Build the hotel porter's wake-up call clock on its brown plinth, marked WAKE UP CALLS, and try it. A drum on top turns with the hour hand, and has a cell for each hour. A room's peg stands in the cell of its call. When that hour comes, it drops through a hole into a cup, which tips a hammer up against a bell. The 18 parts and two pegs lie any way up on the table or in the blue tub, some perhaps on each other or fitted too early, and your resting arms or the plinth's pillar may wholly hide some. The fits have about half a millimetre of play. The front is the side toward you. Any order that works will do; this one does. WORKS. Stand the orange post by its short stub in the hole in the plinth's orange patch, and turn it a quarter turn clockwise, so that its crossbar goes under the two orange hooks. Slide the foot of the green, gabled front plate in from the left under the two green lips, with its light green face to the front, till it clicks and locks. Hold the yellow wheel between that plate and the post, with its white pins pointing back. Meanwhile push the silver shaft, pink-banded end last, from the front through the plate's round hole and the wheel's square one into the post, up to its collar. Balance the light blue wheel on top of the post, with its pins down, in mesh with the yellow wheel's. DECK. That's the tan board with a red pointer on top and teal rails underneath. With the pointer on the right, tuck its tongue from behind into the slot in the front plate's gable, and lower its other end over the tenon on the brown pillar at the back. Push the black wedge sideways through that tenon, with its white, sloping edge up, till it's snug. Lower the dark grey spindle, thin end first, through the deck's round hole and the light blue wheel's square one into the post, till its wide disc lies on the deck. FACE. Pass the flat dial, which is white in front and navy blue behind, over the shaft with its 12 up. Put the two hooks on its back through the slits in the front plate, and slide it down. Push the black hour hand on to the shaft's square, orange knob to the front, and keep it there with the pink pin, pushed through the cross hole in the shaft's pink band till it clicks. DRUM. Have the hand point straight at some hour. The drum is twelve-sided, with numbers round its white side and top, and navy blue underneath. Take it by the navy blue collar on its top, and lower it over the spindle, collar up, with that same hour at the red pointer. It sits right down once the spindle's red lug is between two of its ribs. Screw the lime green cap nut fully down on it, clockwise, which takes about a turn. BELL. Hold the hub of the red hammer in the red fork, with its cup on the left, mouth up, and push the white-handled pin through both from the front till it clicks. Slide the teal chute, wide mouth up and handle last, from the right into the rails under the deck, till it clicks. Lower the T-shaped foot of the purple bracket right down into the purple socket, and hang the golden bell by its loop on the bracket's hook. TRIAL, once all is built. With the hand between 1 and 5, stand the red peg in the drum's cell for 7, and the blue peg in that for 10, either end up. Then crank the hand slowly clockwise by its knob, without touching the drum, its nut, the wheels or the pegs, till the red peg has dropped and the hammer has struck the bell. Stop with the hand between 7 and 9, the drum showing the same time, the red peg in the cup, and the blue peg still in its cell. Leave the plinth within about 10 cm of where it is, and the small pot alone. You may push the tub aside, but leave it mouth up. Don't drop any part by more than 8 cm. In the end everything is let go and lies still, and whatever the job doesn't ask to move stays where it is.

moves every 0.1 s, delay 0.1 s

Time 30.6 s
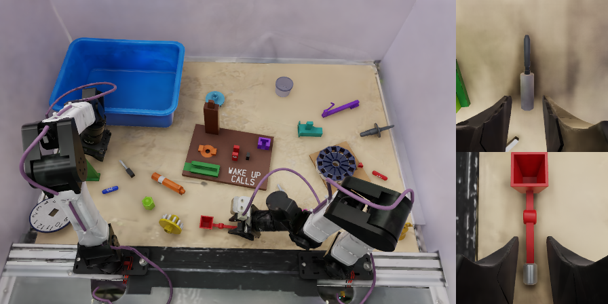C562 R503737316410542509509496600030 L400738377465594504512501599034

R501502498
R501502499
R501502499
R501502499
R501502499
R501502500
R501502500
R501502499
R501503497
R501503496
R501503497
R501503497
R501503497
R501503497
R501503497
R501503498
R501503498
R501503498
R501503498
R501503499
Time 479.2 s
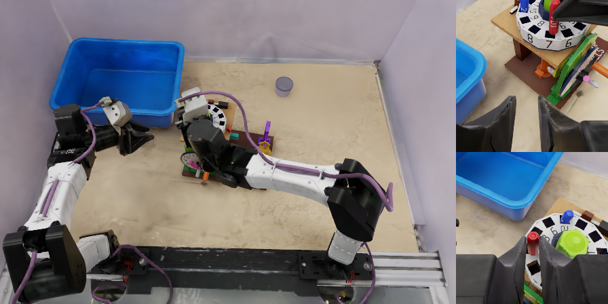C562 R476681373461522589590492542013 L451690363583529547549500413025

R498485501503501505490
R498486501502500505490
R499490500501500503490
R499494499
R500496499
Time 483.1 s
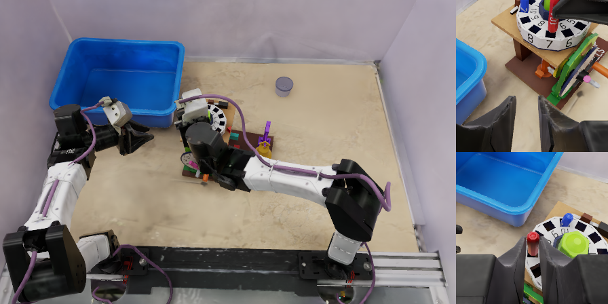C562 R476679373463518591592494538013 L451689363583529547549501413025

hold
R500500501
R500501501
R499502501
R499502501
R499503501
R500502501
R500502501
R500503501
R500505501
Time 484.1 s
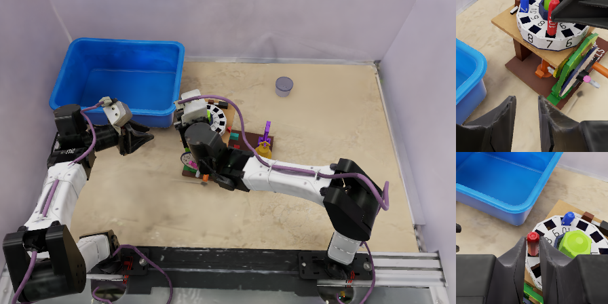C562 R475680373463518591592494538013 L451689363583529547549501413025

R500506501
R500508501
R501508501
R501509500
R501510500
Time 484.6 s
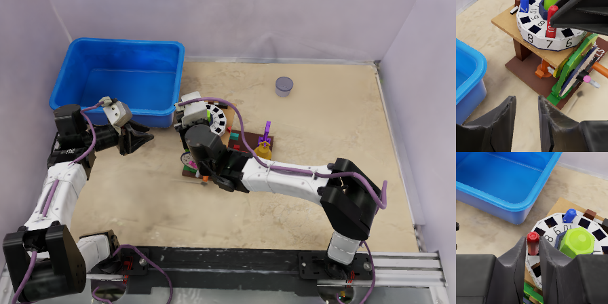C562 R475683373463518591592494538013 L451689363583529547549501413025

R500509501
R500508501
R500505501
R501502501
hold
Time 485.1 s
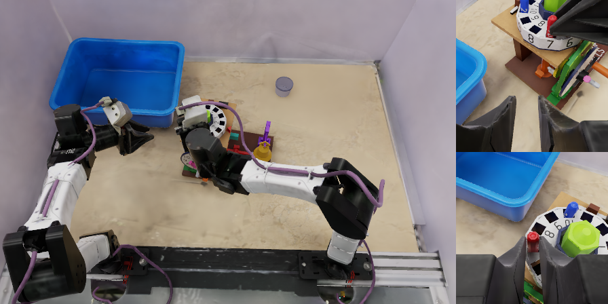C562 R475686373463519591592493538013 L451689363583529547549501413025

hold
hold
R501500500500500501514 L500500500500500500506
R501500501500500501512 L500500500500500500506
R500499501500500501511 L500500500500500500505
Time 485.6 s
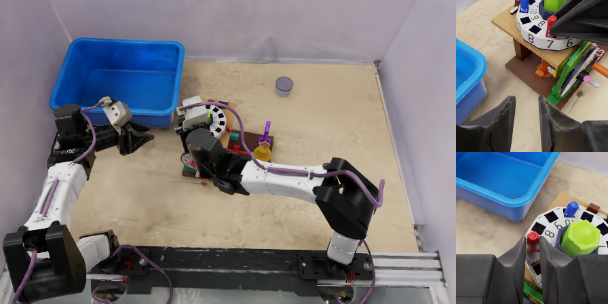C562 R475686373463518591592494538013 L451689363583529547549501413026

R501500500
hold
R501502500
hold
R501501500
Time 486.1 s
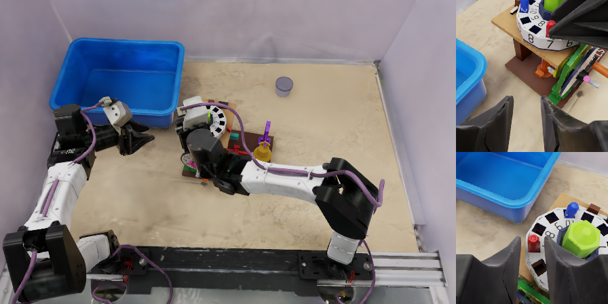C562 R475686373463518591592495538024 L451689363583529547549501413030

R503499496 L499501500499500500500
R504496492 L499502501498499500500
R505491487500498500500 L499502499495494502500
R505484482500497501500 L499501496492490504500
R507476478500493504500 L501495488489481507500
R509471476499490507500 L503487480488475509500
R516474476498487509500 L508483471489472510500
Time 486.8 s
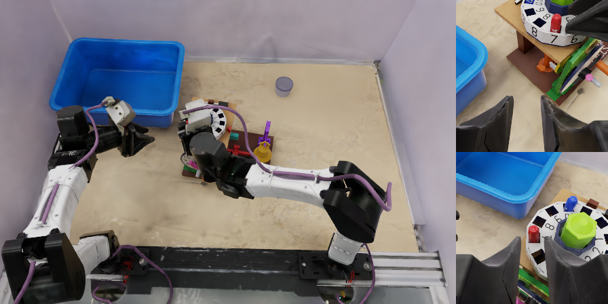C562 R476685370461518590591495540024 L451691363579534551555498416030

R520478476496486509500 L508484467490470509500
R529484480495486509500 L508491468490471507500
R535488484493486509500 L506497471490470506500
R544495485492487510500 L505501477492470504500
R548499483492488510500 L505499483495470503500
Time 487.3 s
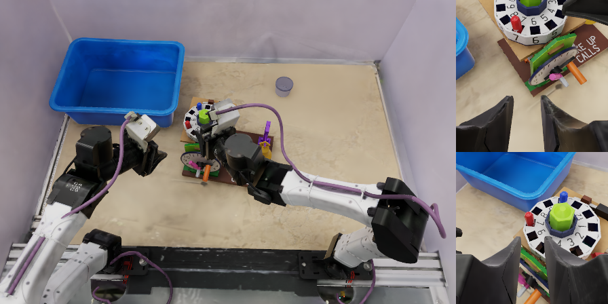C562 R488676362446514583584509553024 L463685346562547563571501430030

R553507477494491508500 L507501488497470501500
R556511473496493506500 L509500491500470500500
R557520467502497499500 L514503493504471499500
R558524464507501492500 L519507494507471499500
R551528465510503488500 L522514493512473500500
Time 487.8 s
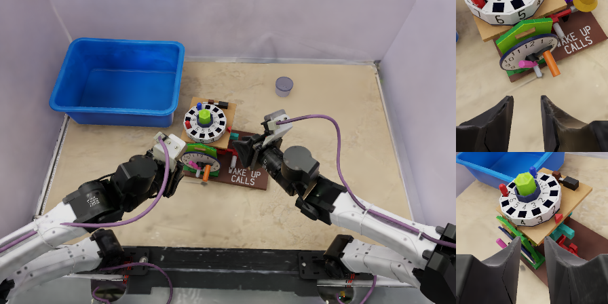C562 R512678353441511580580520557024 L474691336547555569581503441030

R546530470512505485500 L524520493516474500500
R538527478512505486500 L520526495518476498500
R534524484512506488500 L516528497520477495500
R528516490511506491500 L509522504518478491500
R523513492510505492500 L507514508517479486500
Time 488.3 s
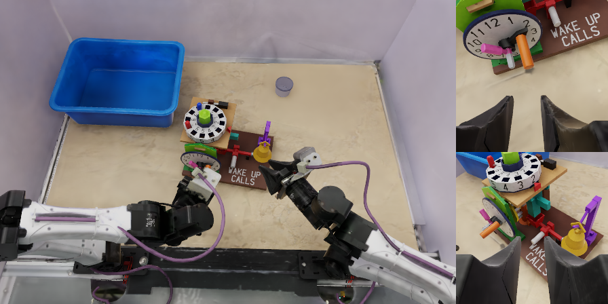C562 R526684341443502582582508557024 L486706329531552580587519454030

R517510495509504494500 L504506513514480485500
R514508496507504495500 L502504514512482486500
R510507498505503495500 L499501512509486489500
R507504499504502496500 L496499511507489491500
R505504500503502496500 L494496509506491494500
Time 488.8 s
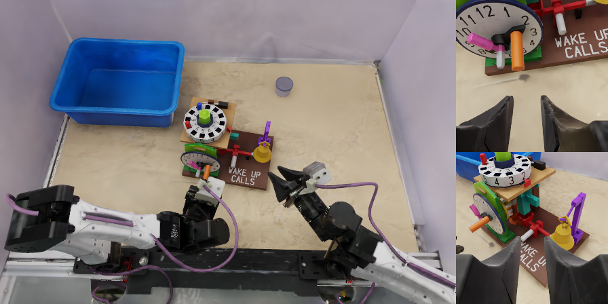C562 R532686338446494584584501554024 L490714331521540589594515471030

R503506500501501496500 L493496506506493496500
R502505501501501495500 L492496506505494498500
R501503501501501496500 L492495506505494498500
R501504501501501496500 L491495505505495498500
R501504500500501496500 L491495505505495499500
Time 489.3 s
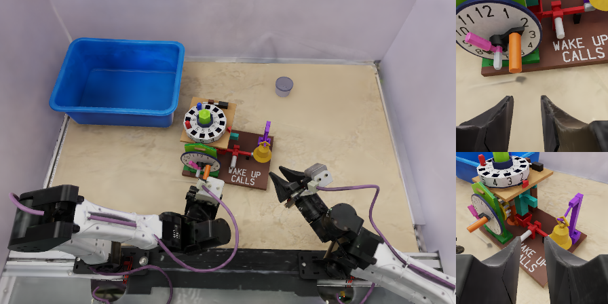C562 R533686338446493584584500554024 L491714332520539590596512473030

R501503500500500496500 L492496505504495499500
R500503500500500497500 L495495504503496499500
R500502500 L497496503502498499500
L498498502
hold
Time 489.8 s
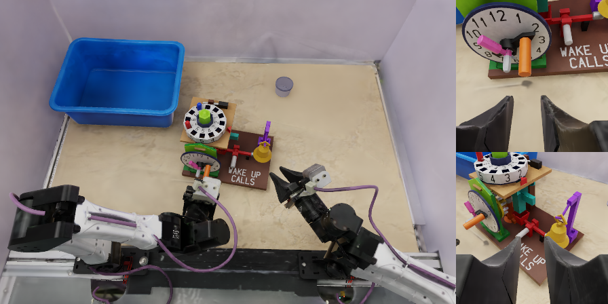C562 R533687338447494584584497553024 L489713333517535592597512478030

hold
hold
hold
L500500502
L501500505
L502500510
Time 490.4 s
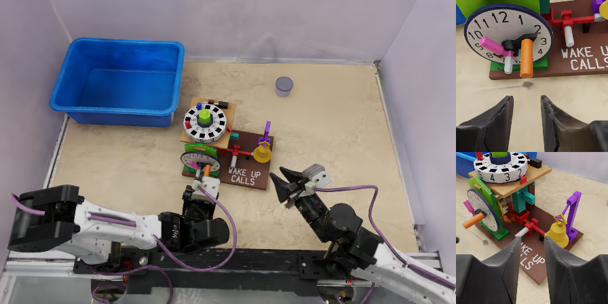C562 R533688338446494584584497553024 L488713334516534593597512479030

L504500513
L507500514
L510501514498503500500
L512502511498504500500
L512504510497505500500
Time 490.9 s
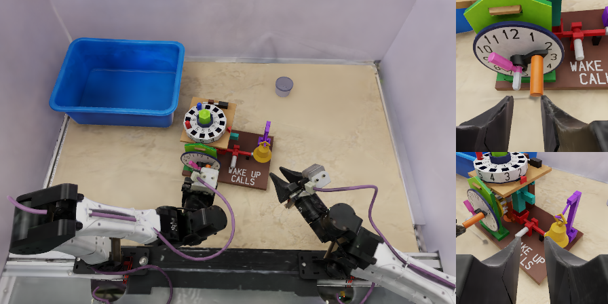C562 R533688338446495584584497553024 L487712340513533594598512482030

L510505507498505500500
L509504508498503499500
L508502508498502498500
L507502507498501497500
L507501507499500497500
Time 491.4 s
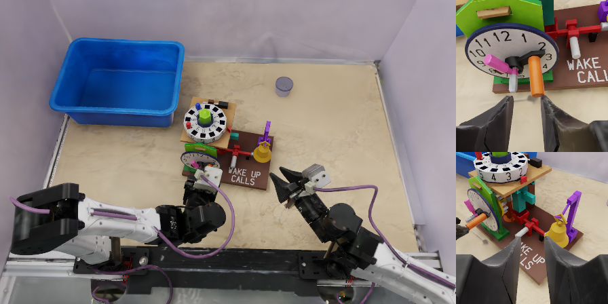C562 R533688338446495584584497553024 L489713340516534593596516478030

L507501507499500496500
L507501507499499496500
L507501507499499495500
L507501507499499495500
L506501507499499496500
L506501507499499495500
L506501507499499495500
L506501507499499495500
L506501507499499495500
L506501507499499495500
L506501507499499495500
L506501507499499495500
L506501507499499495500
L506501503499499496500
L506501499499499495500
L506502496499499495500
L506503493499499496500
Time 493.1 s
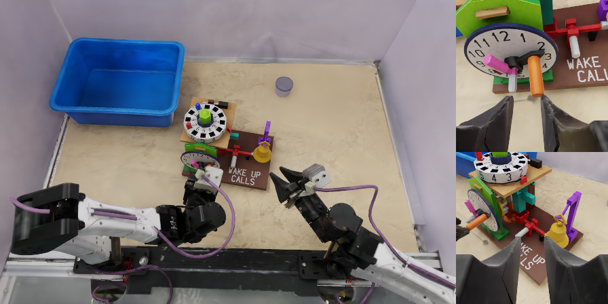C562 R533687338446494584584497553024 L489713340516534593596516477030

L506504494499499497500
L506506495
L507505496
L507503497
L507501497
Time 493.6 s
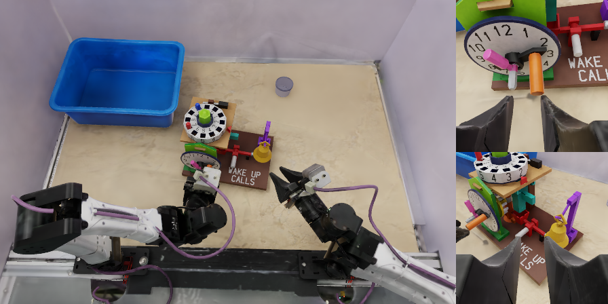C562 R533687338446494584584497553024 L488714340515534593597514480030

L507500497
L507500497
L508500497
L507500497
L507499497
L505497499
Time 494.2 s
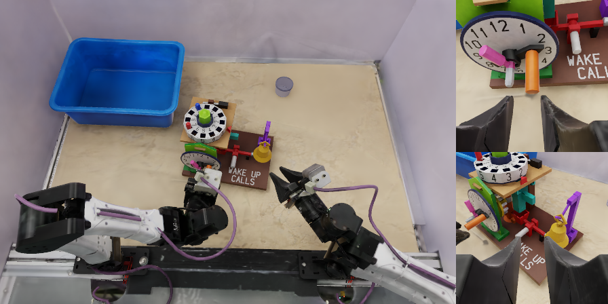C562 R533687338446494584584497553024 L489715339515535593597514479030

L504497500
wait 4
L500500501
L501499503
L502498504
L502498506
L503498507
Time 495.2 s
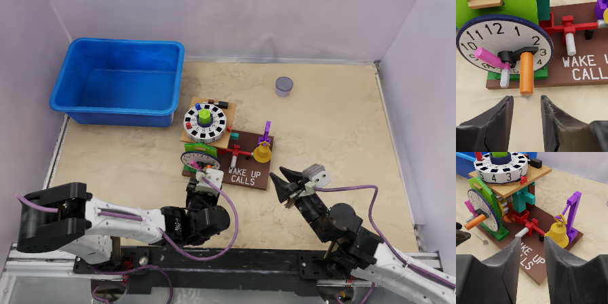C562 R533687338446494584584497553024 L490714339516535593597513479030

L503498508
L503498509
L503499509
L503499508
L503500507499503499500
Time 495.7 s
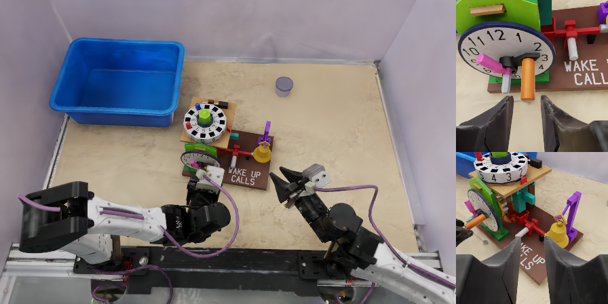C562 R533687338446494584584497553024 L490714341514534593597513480030

L504500505499503499500
L504501503498503499500
L502502502498503500500
L502503502498503500500
L501503502
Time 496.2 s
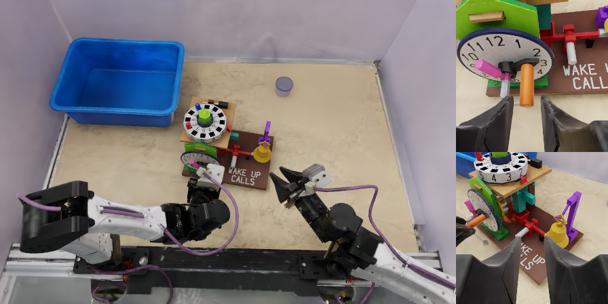C562 R533687338446494584584497553024 L491713342515534593597513480030

L501502501
L500502500
L499502499
L498502500
L497502500
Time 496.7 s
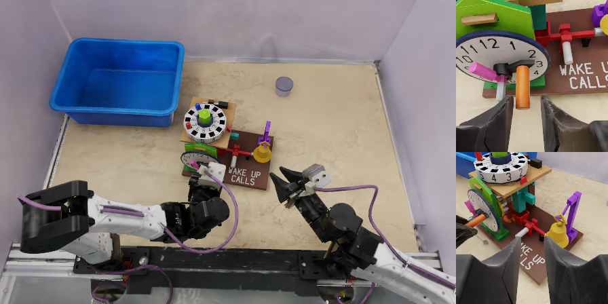C562 R533687338446494584584497553024 L492714342517535592597512477030

L497501500
L497501499
hold
hold
hold
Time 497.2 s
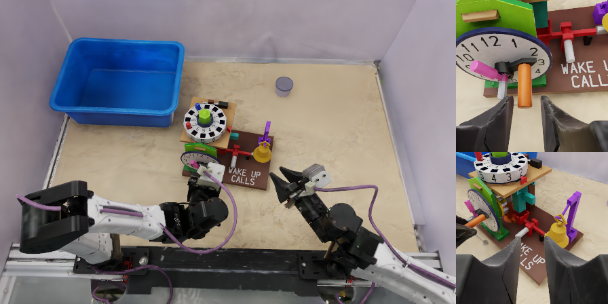C562 R533687338446494584584497553024 L491714342517535592597512477030

hold
hold
L499499500500499500478
L499499501500499500478
L499498501500499500484
L499498502500499500494
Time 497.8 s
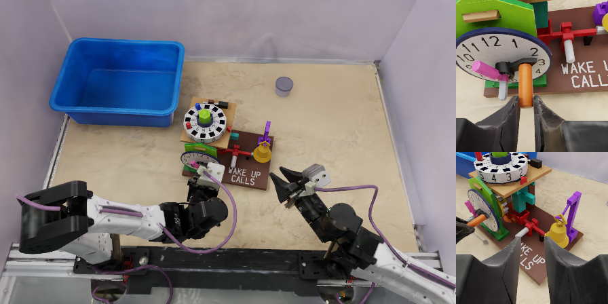C562 R533687338446494584584497553024 L491714342517535592597512477015

L499498502500499500494
L499499502500499500494
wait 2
L500500501
L500501501
L500502501
L501504501
L501505501
L501506501
L501507501
L502508501
L501509501
L501510501
L501510501
L500511501
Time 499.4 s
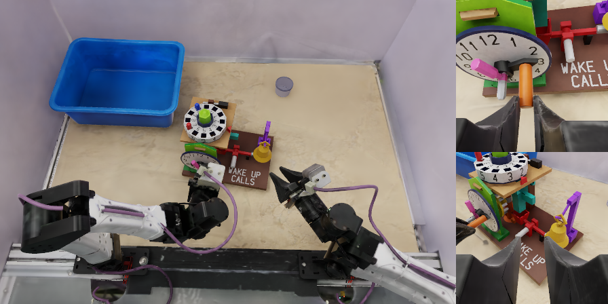C562 R533687338446494584584497553024 L491715342517535592597512477015

L500511501
L499511501
L499511501
L498511501
L498512501
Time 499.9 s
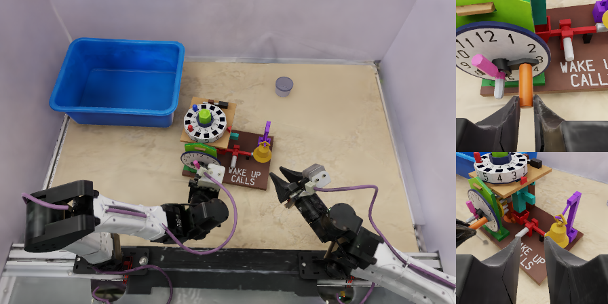C562 R533687338446494584584497553024 L492716342517535592597512477015

L497512501
L497512501
L496512501
L496512501
L495513501
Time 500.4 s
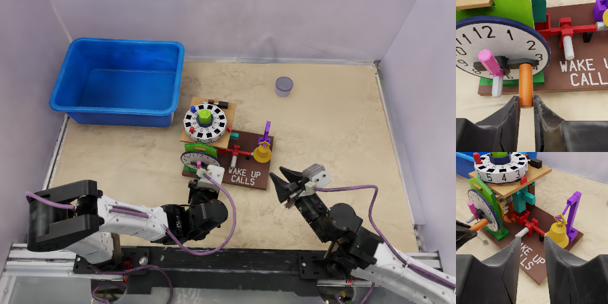C562 R533687338446494584584497553024 L492717342518535592597510477015

L495513501
L494513502
L493513502
L493513502500500503490
L492513502500500504490
